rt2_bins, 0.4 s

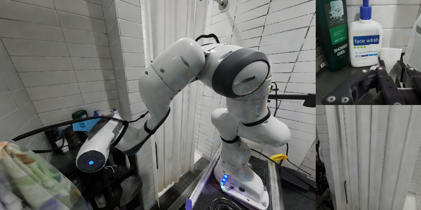R 586 407 256, 91 -32 -25, -33 -94 1, 22. Camera -9 530 575, 67 -67 -33, -71 -70 -4

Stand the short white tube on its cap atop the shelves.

0 142 124 119 128 129 129 254
